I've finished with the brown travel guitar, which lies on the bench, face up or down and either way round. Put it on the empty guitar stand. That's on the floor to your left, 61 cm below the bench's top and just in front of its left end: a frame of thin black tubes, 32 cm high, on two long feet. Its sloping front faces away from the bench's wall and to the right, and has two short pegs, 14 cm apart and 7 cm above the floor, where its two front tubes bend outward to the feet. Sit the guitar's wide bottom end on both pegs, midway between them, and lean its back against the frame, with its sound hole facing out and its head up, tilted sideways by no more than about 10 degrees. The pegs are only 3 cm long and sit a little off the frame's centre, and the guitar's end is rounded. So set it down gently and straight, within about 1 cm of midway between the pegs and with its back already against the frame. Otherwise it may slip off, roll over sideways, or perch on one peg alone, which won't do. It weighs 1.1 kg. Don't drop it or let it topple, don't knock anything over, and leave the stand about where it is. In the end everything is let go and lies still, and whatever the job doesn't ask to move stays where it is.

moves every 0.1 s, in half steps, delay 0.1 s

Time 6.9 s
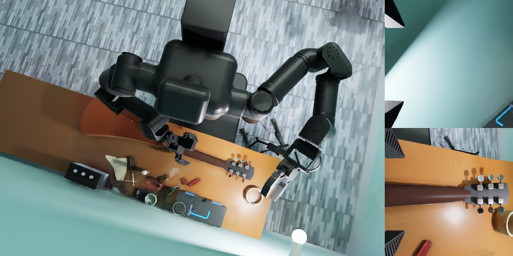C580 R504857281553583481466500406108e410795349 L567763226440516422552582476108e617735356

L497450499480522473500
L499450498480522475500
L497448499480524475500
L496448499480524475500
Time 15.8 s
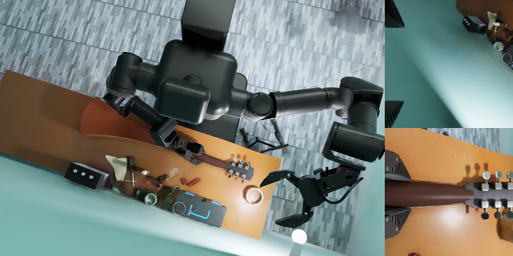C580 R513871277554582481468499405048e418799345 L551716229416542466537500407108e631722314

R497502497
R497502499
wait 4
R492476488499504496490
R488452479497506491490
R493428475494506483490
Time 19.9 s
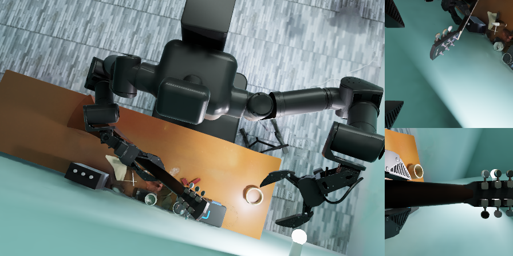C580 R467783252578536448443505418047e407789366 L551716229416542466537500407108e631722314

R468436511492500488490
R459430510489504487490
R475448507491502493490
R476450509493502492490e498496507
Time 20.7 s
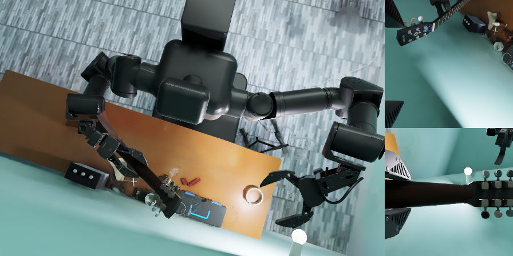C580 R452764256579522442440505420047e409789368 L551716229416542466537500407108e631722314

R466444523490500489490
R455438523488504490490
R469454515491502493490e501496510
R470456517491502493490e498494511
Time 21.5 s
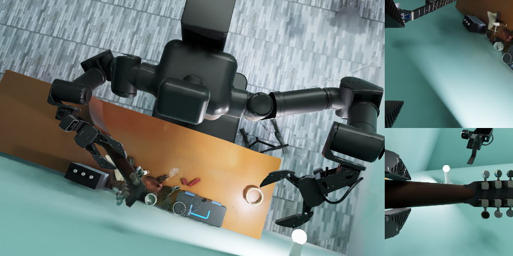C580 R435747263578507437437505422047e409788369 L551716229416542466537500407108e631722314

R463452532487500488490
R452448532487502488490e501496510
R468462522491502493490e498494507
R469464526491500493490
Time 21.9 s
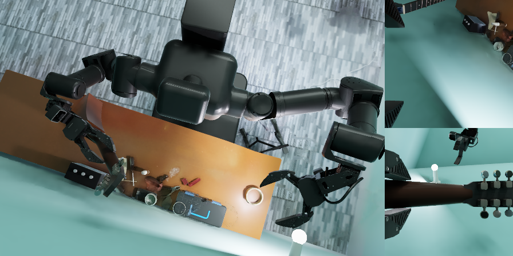C580 R427739268577498436436504423047e410788370 L551716229416542466537500407108e631722314

R461458533490500489490
R451452535487502488490
R469464526490500491490
R469466526488502491490
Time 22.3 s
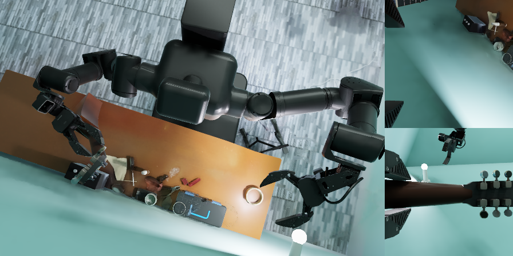C580 R418732273575489435435505424047e410788370 L551716229416542466537500407108e631722314

R460462536488500490490
R449456542487502488490
R466468529491502493490
R468470530489500493490
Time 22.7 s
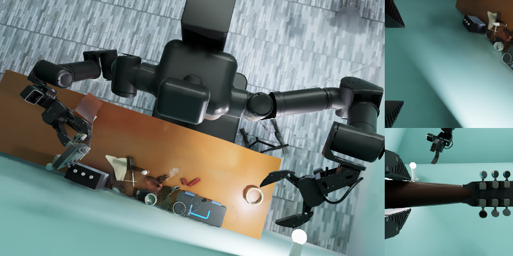C580 R409726279573481434434504425047e409788370 L551716229416542466537500407108e631722314

R460466538488500490490
R449462542487502488490
R467472533488500491490
R467474533488500491490
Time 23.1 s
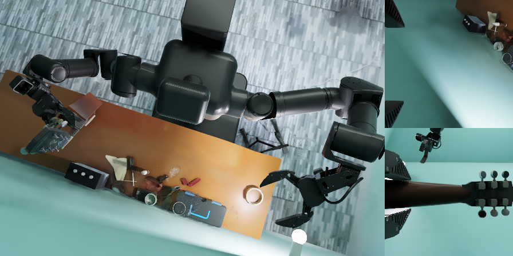C580 R400721286570472435433505426047e408787371 L551716229416542466537500407108e631722314

R457470541488500490490e493492509
R449466546488500490490e489488510
R467476533489500493490
R467478533489500493490
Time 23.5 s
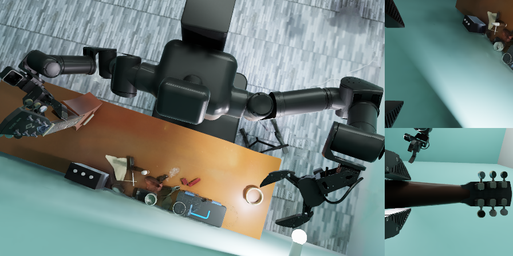C580 R391717292567463435432505427047e407786371 L551716229416542466537500407108e631722314

R458474543488500490490
R447470547487502488490
R466478536489500493490
R466480536489500493490
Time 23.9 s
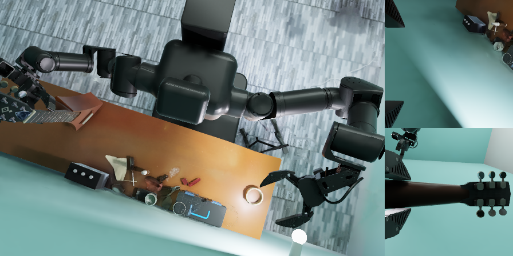C580 R382713300563454437431505428047e405785371 L551716229416542466537500407108e631722314

R456478543486500490490
R448476551485500488490
R469482537489500493490
R468484535487500494490
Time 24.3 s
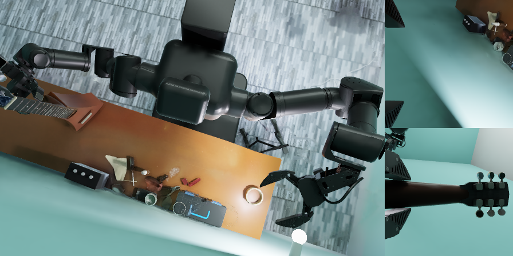C580 R372710307558446439431506428047e403783371 L551716229416542466537500407108e631722314

R457482545487500492490
R448480551483502489490e487484511
R467484537487500494490
R469486537489500493490
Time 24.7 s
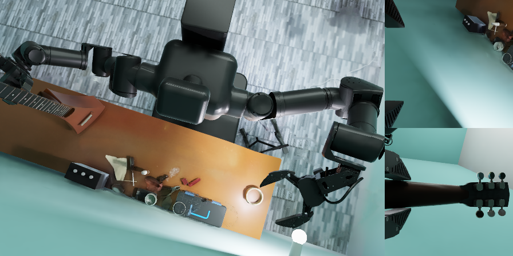C580 R363708315554437443430505429047e401781372 L551716229416542466537500407108e631722314

R459482545486500490490
R449480554481500490490
R467482539485498495490
R479464537485496493490 L484494502499506504500
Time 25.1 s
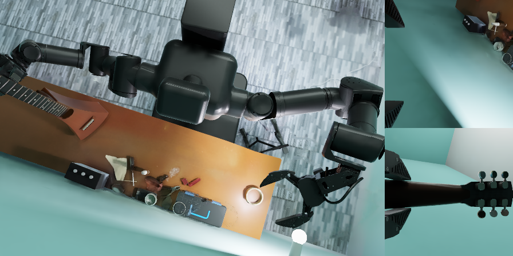C580 R353707322548429448430504429047e398779372 L551716229416542466537500407108e631722313

R481444543484492491490 L468490505498512507500
R481442543483492493490 L468490505499512509500
R499436528488492496490 L458486507498514511500
R517428517490490497490 L445484511497520514500
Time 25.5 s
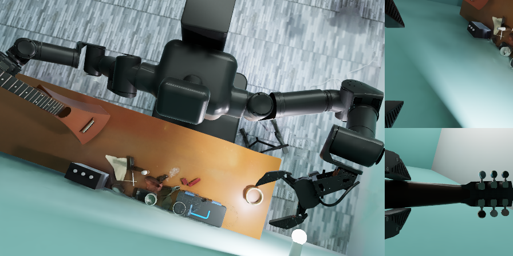C580 R349697328545422456434504425047e394776371 L544713230410535473529501404108e631723310

R529422515492488501490 L439484513497522516500
R523448511494490502490 L463492509501512508500
R529454504497490503490 L463490509500512506500
R538444499497490503490 L445480513498518511500
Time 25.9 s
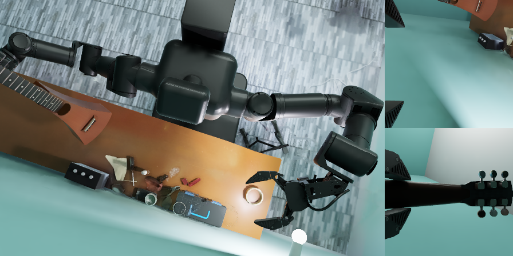C580 R352686329546420460439504421047e391774370 L534710232405528484517501401108e631724305

R551432501496488508490 L436478512499520515500
R537452504498490505490 L458488509499514509500
R542460498498492507490 L458486513500514506500
R552458490500490506490 L445476518499518509500
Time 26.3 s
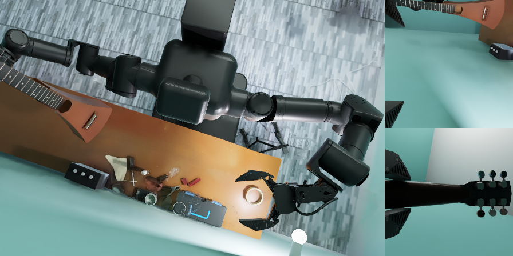C580 R360676327550422463444503417047e389771370 L524707235402520495505502400108e630725296

R564450488501488510490 L438470518500520511500
R543466491500492506490 L458476513501512508500
R547472488498492507490 L459474517500512506500
R556470484499490509490 L448466521498514505500
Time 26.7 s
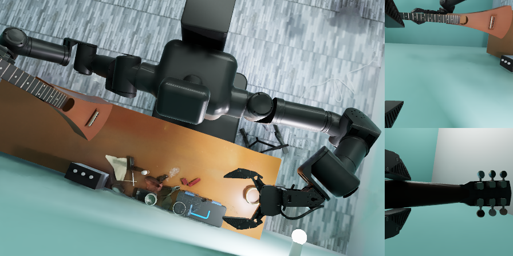C580 R370669324556425465449502414047e388769370 L513701238401514507494502400108e627725285

R567466480501488510490 L441462525498516507500
R547474488500492506490 L462472518499512504500
R546480486500492506490 L464472519501510502500
R555478480500492506490 L454462525501510502500
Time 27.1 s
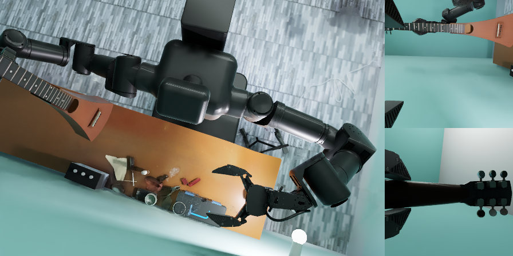C580 R380665319562429466454502411047e387768369 L503696243402512516484502401108e621725273

R568476476499490509490 L448458532499514503500
R547482483500492506490 L463470522498510501500
R547486483500492506490 L465472521499508498500
R556486478500492506490 L457462528501508497500
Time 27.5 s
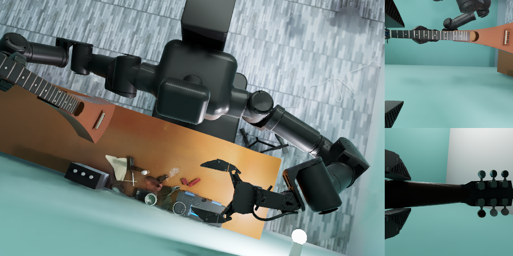C580 R391662314568434468458501409047e385767368 L494689248403512523477502403108e613722262

R566486472501490508490 L451458535501510497500
R545488484499492504490 L466470523499506498500
R543490484499494504490 L466472523500504494500
R553490477499494504490 L458466532501504491500
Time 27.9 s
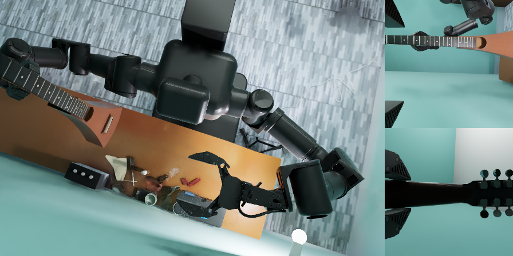C580 R402661307572438469461502408047e384766368 L486683254405515528472504404108e604715255

R565492473500492506490 L452460538499506492500
R545492484499492504490 L466472525498504494500
R543492483501494502490 L465476527499502492500
R551492475501494504490 L457474534500500487500
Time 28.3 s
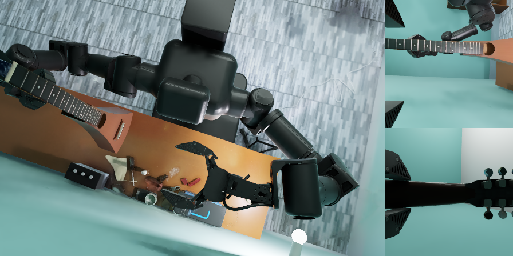C580 R412661301576442470464502407047e383764366 L477676260407520531470505405108e594705251

R562496471502492506490 L450470544497500486500
R542494481501494502490 L466478529499500490500
R540500481501494502490 L470494534498500488500
R547502472503496501490 L464504543496498482500
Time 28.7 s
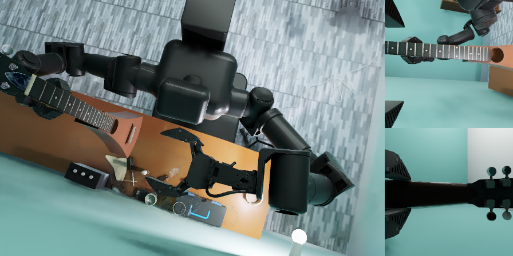C580 R423662295579447471468503405047e381762365 L469673268409528531470508405108e585693252

R556506467504496505490 L459506553493500481500
R539500480503494501490 L470502534495498487500
R531498485502496499490 L473508518497498492500
R527498486502496499490 L471514513
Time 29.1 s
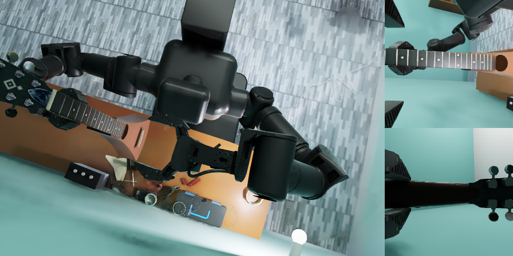C580 R433665289582451470469506405047e379760364 L462674276412538530471507405108e578685255

R527498486 L471516515
R519496489499498498490 L477514513499500496500e489488506
R514494493 L480512509e490488508
R511492494499498498490 L484506508
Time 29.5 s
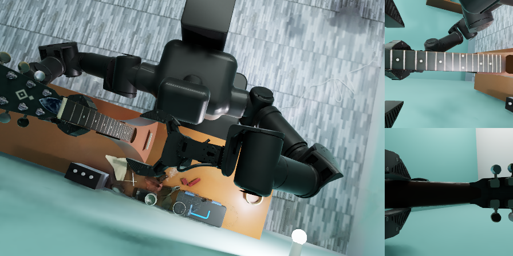C580 R438666285583453470470507405047e378758363 L457676278413540529471508404108e575683255

R508492497 L487508507
R504492499 L489508506
R504492499499498498490 L491508505
R504492499 L491506505
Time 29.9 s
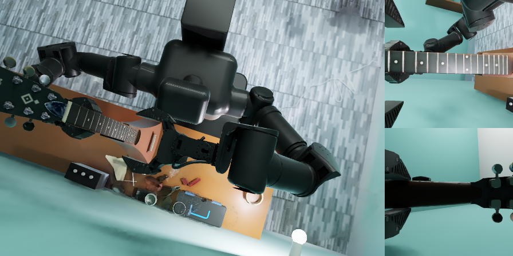C580 R441667284584454471470507405047e377757363 L455677279413540529472507404108e574683255

R502490499 L491506505
R500490500 L491506505499500498500
R499490503 L494504502
R497490503
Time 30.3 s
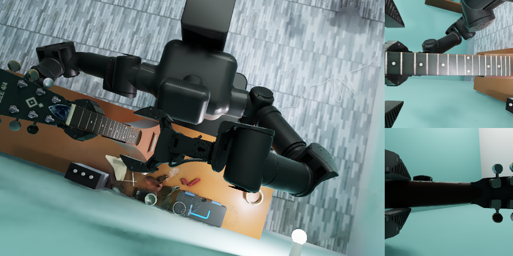C580 R442667283584455471471508405047e377756362 L453678280413540529471507404108e573682255

R495488504
R493488505
R494488506
R494488506
R496490506
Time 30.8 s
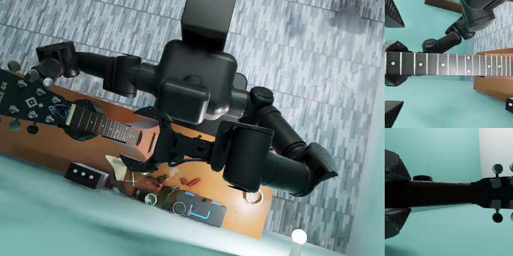C580 R442666283584454471471507405047e377756362 L453678280413540529472507404108e573682256

R497494503
R497496503
R498498501
hold
hold
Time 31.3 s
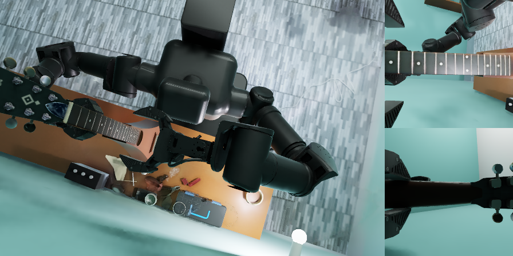C580 R441665283583453471471507405047e377756362 L453678280413541529472507404108e573682255

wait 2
L491506505
L482512509
L469522513500502500484
L459526517500502500484
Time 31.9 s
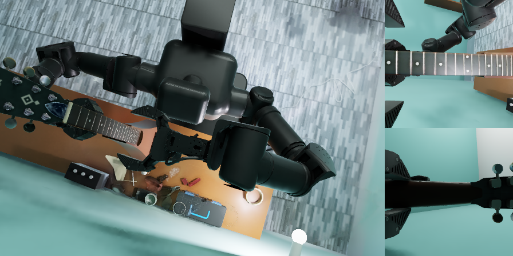C580 R441665283583453471471507404047e377756362 L450680282413540529471507404106e571682255

L461526516499500498486
L469522513499500498494
L474518511
L485512505
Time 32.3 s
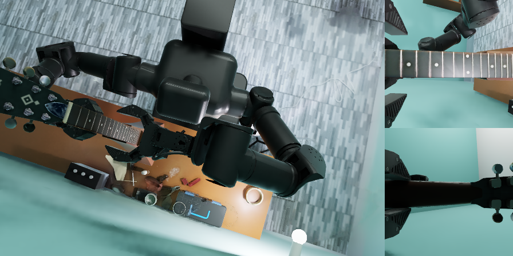C580 R441665283583453471471507404047e377756362 L443684284413541529471507405092e567682254

L487508505
L485506505
L485508505
L489508504
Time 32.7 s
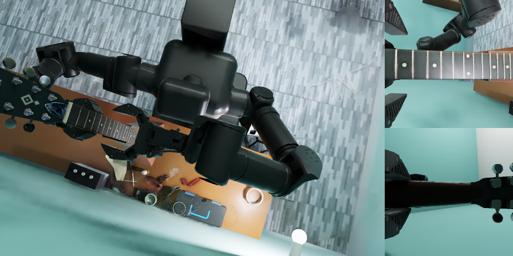C580 R441665283583453471471507404047e377756362 L440685285414541529471507405092e565682254

L491508503
L490508501
L490506501
L491506503
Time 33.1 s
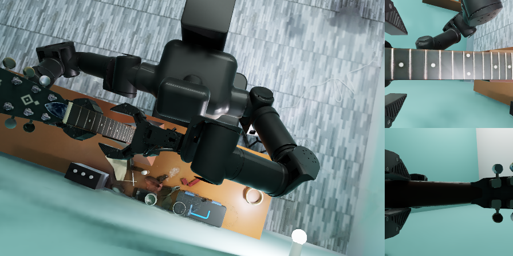C580 R441665283583453471471507404047e377756362 L438687286414541529471507405092e563682254

L494504502501500502460
L498502501500500500460
L500502500500500500460
L500498500500500500460
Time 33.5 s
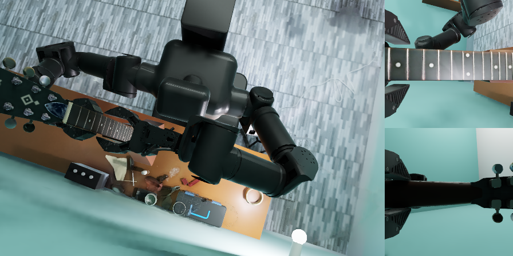C580 R441665283583453471471507405047e377756362 L437687286414541529471507405054e563682253

L500500500500500500460
L500500500500500500460
L500500500500500500460
L500500500500500500460
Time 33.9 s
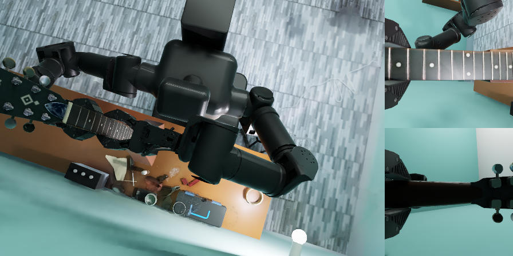C580 R441665283583453471471507404047e377756362 L437687286414541529471507405049e562682253

hold
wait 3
R500500500500500500540
R500500500500500500540
R506510500503498503540 L498490501
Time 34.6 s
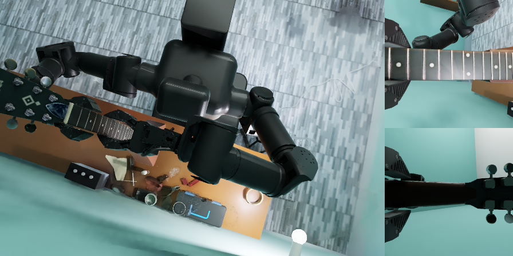C580 R440664283583452471471507405073e377756362 L438690286415543529471507405049e562682253

R506508500503498503536 L498480501
R504504499501500502524 L498482501
R502504499500500500514 L499486498
R502504499500500500505 L499492498
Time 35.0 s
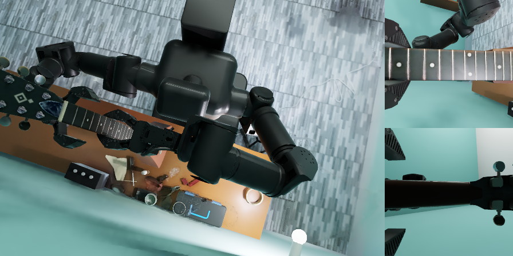C580 R441665284583453472471507404108e377756362 L437688286414542529471507405049e562682253

L500496500
hold
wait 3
R491504503 L524496491
R481510507 L550494484
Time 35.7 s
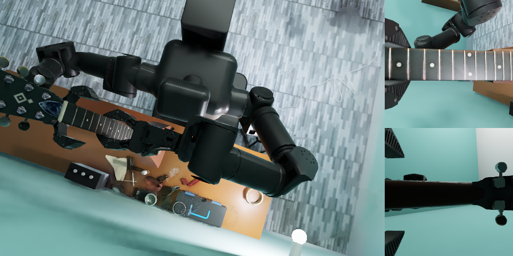C580 R441666284584453472472507404108e377757363 L439687286413541529471507405049e565683253

R473510508 L559496470
R471512508 L557498465501500502490
R470512506 L557496456
R480506503 L535500475
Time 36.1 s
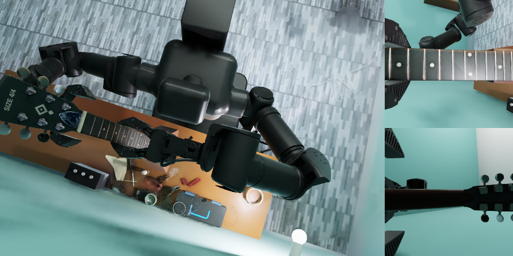C580 R436669286584453472472507404108e379759364 L451684278412539529472506404049e573686252

R480506505 L528500471501498502490
R477510508 L532496452501498504490
R473510508 L539494437499496504490
R480506505 L528496458e529512503
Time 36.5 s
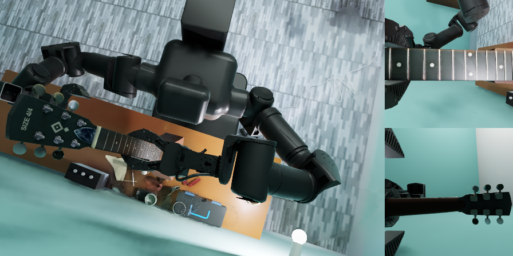C580 R432671287584453472472507404108e380761365 L458683269411537527473505404049e580690252

R490502501 L536492470502498506490e539514507
R496500499 L550492467500496506490
L558492460499494509490
L539498480
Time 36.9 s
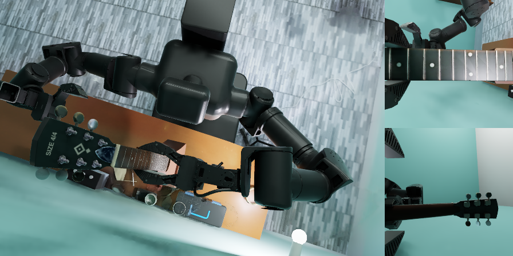C580 R431671287584453472472507404108e381762365 L468680261408531525476504403049e589694253

L540500481499500504490
L553498477500498506490
L562494465501494508490
L540498481
